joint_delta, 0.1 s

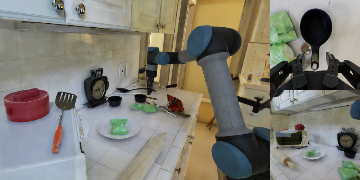R joints -250 -56 73 -107 -90 -55, 374 -618 85, -1 0 -100, -26 -97 0, 47. Camera 496 523 461, -2 -95 -31, -100 0 6

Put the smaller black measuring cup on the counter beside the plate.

R496495506497500497501
